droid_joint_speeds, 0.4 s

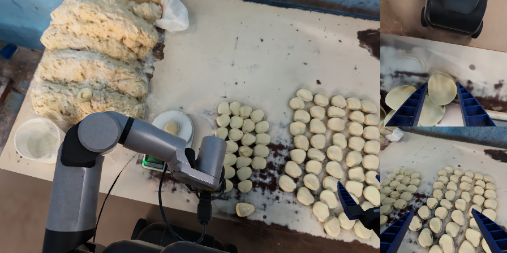R joints 34 -60 -58 -124 76 -62 64, 341 -408 212, 76 32 -57, 39 -92 0, 102. L joints -100 35 -90 -106 -79 -67 -13, 237 -18 17, -18 -4 -98, -22 97 0, 51. Camera 191 19 892, 28 7 -96, 24 -97 0

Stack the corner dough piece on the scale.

[0.00, 0.00, 0.00, 0.00, 0.00, 0.00, 0.00, 0.00, 0.00, 0.00, 0.00, -0.01, -0.01, 0.00, -0.01, 0.59]
